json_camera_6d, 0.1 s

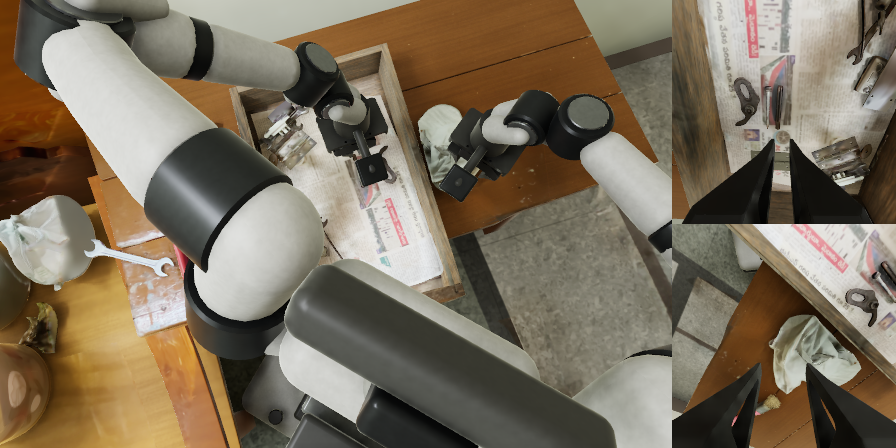R 226 -100 839, -4 29 95, -81 -57 15, 43. L 31 -130 878, 7 33 94, -94 33 -5, 14. Camera 912, 0 -26 -97
{"right": {"position": [0.226, -0.100, 0.839], "rotation": [-0.591, 0.764, -0.258, -0.806, -0.574, 0.146], "gripper": 0.043}, "left": {"position": [0.031, -0.130, 0.878], "rotation": [0.331, 0.882, -0.335, -0.941, 0.335, -0.049], "gripper": 0.014}}

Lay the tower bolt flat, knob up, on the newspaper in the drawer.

{"right": {"position": [0.158, -0.082, 0.834], "rotation": [-0.424, 0.853, -0.303, -0.904, -0.418, 0.087], "gripper": 0.044}, "left": {"position": [-0.026, -0.147, 0.850], "rotation": [0.401, 0.831, -0.385, -0.913, 0.399, -0.090], "gripper": 0.013}}
